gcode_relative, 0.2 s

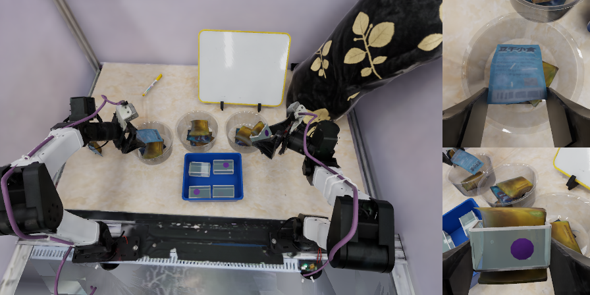R 296 -195 176, 57 81 -9, 78 -58 -24, 75. L 349 220 118, 41 -71 -58, -88 -48 -3, 63. Camera -123 -47 864, 49 -2 -87, -5 -100 0

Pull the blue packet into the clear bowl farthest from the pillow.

T1 G91 G1 X0.3 Y0.3 Z0.1 A0.8 B0.6 C-0.7 S34.5
T2 G91 G1 X-0.2 Y0.3 Z-5.6 A0.2 B0.0 C0.0 S60.6
